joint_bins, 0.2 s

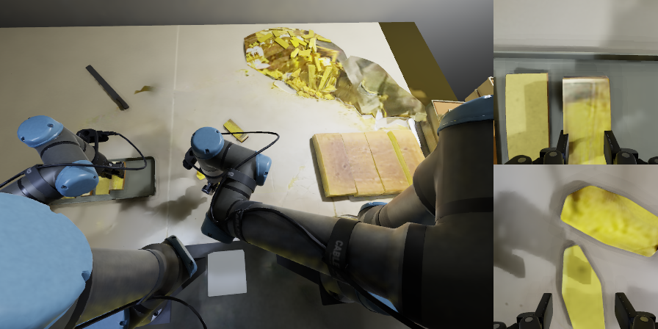R joints -26 -108 -116 -48 91 7, 342 76 44, -1 0 -100, 83 -56 -1, 59. L joints -54 -94 -133 -44 91 34, 391 448 47, 0 0 -100, 4 -100 0, 34. Camera 130 20 765, 36 -7 -93, -8 -100 4

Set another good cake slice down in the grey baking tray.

128 123 125 136 128 128 173 128 122 125 136 128 128 0
